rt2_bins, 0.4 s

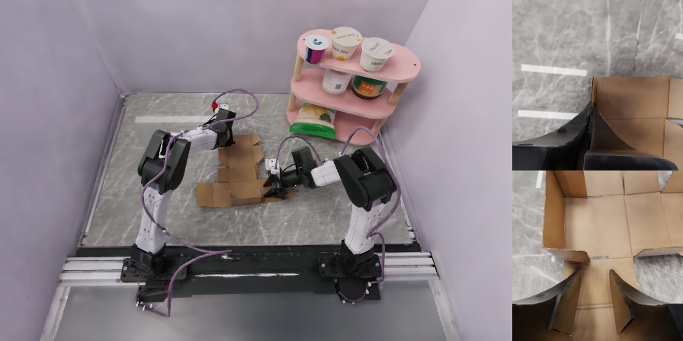R 277 -51 21, -2 90 -44, 100 4 2, 41. L 502 105 22, 68 0 -73, 8 -99 8, 1. Camera -187 17 949, 51 -3 -86, -2 -100 3

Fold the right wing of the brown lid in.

0 128 128 128 128 128 128 137 128 128 127 128 128 128 198
